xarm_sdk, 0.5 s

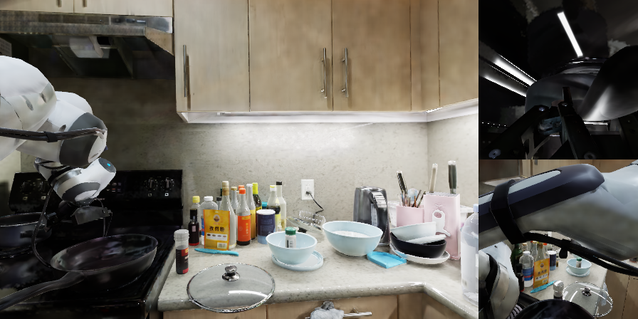R 535 666 143, -12 73 -67, -99 -15 1, 31. Camera 25 -323 387, 92 40 -1, 40 -92 -2
arm.set_servo_cartesian([534.8, 666.0, 143.0, 179.2, 48.0, -81.9])
arm.set_gripper_position(297)

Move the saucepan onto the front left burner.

arm.set_servo_cartesian([494.7, 636.3, 194.4, 179.7, 51.5, -68.1])
arm.set_gripper_position(0)
